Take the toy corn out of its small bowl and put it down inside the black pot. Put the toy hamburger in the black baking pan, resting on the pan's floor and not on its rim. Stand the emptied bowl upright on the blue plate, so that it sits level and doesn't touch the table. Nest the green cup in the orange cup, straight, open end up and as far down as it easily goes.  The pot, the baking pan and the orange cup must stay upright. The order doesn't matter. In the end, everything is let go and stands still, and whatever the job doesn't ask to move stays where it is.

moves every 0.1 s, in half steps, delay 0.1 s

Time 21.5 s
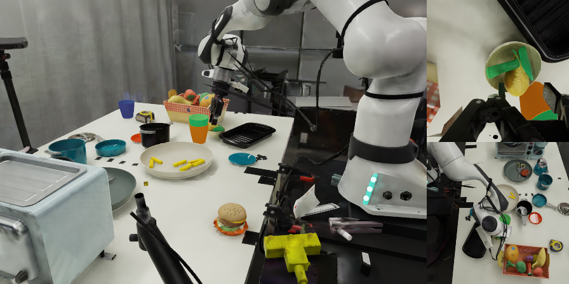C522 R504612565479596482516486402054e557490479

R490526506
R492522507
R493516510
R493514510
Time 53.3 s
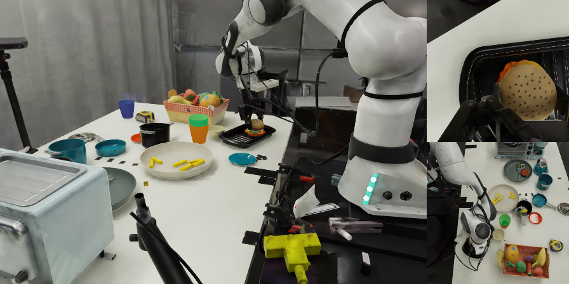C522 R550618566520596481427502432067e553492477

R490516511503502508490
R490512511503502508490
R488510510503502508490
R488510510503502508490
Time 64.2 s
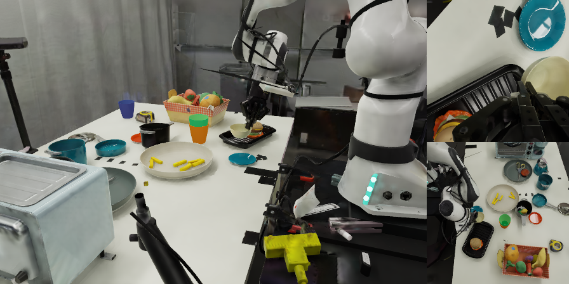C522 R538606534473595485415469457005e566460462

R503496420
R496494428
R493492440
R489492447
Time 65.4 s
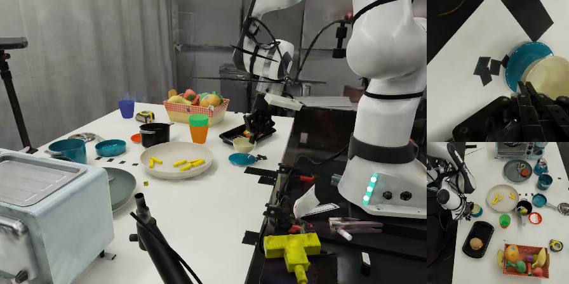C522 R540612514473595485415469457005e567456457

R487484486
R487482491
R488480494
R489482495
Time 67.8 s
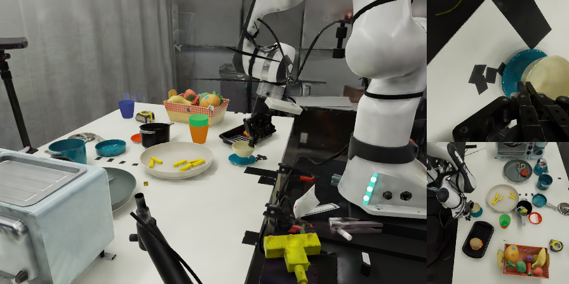C522 R539614511472595485416468457005e567456457

R497526510
R497522510
R495518509
R495512509
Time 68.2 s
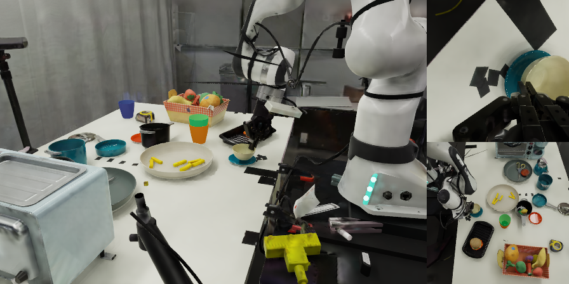C522 R539617511472595485416468457005e566458459

R495508509
R495506509
R497506510
R498506508
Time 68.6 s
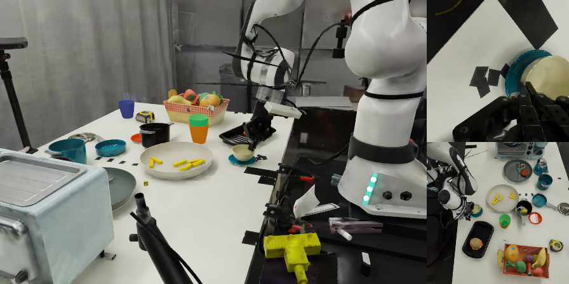C522 R539617511472595485416468457005e566458460

R500506504
R499504502
hold
hold
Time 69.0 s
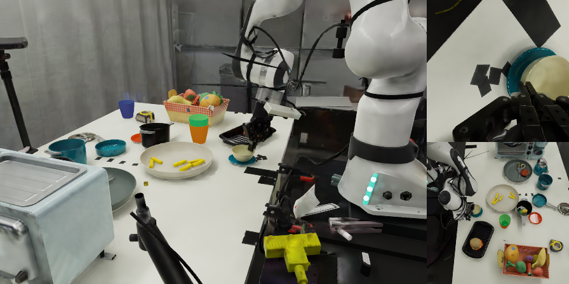C522 R538618512472595486416468457005e565459460

R500498500499500502523
R500496500499500502523
R501496498499500502521
R501496498500500500513
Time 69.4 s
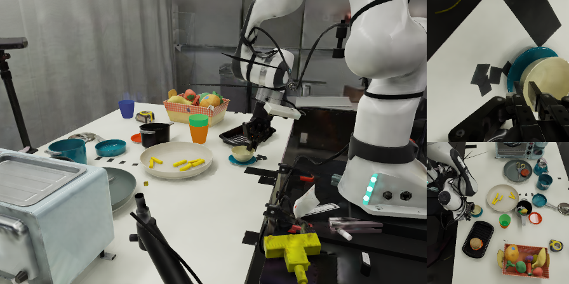C522 R538618512472595486416468457020e565459461

R506470501
R513446505
R513400505
R513362497
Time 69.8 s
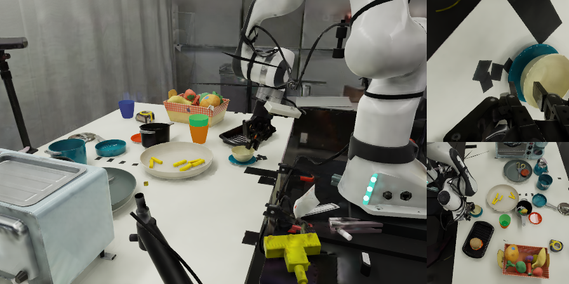C522 R539616514472595487416469456028e567458459

R508382484
R504416471
R506456462494500499500
R508482463492500498500
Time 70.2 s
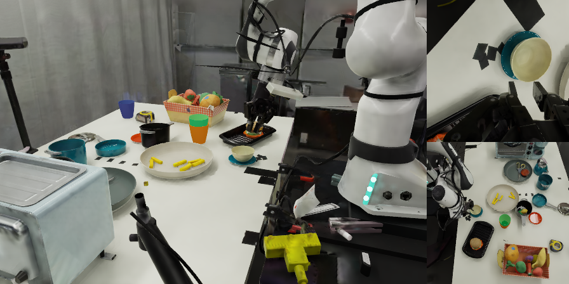C522 R539602518470595488416468456028e572451452

R509492469493500496500
R506492480495500497500
R503490490
R499490497
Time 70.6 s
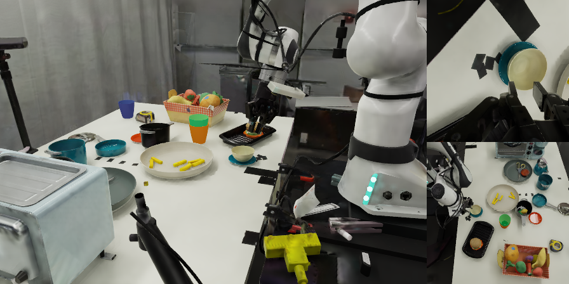C522 R540601513472595485416468456028e573449450

R500492500
hold
hold
hold
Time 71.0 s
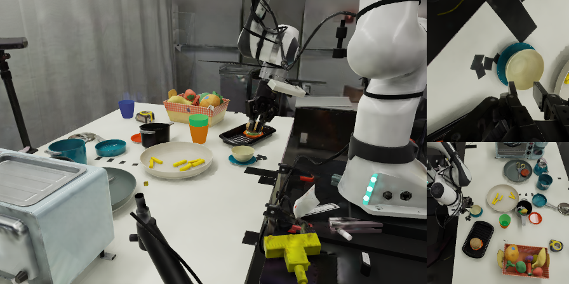C522 R540600513471595485416468457028e573449449

hold
hold
hold
hold
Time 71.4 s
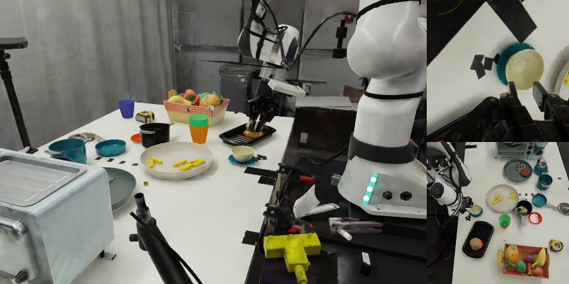C522 R540600513471595485416468457028e573449449

hold
hold
hold
hold
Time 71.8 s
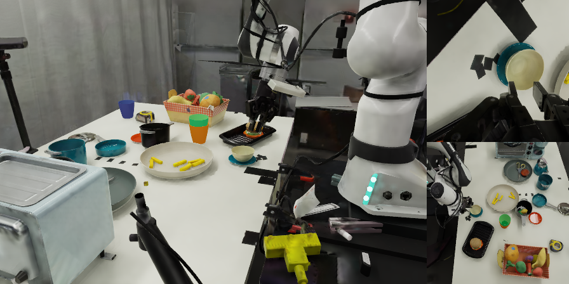C522 R540600513471595485416468457028e573449449

hold
hold
hold
hold
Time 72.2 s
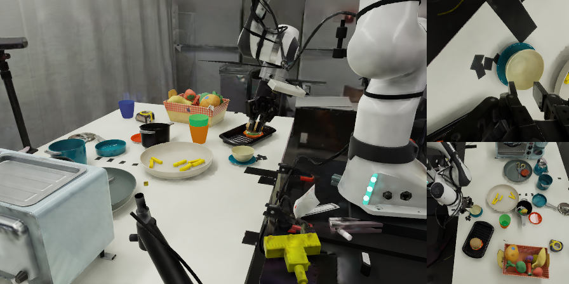C522 R540600513471595485416468457028e573449449

done
